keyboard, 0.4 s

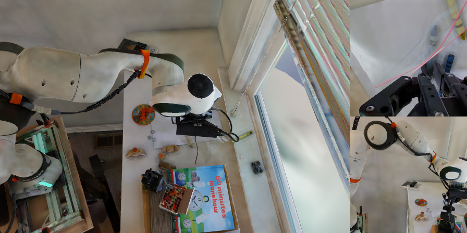R 80 835 418, 3 98 20, -99 1 10, 16. Camera 850, 1 89 46, 100 -1 0

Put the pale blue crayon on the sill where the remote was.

-
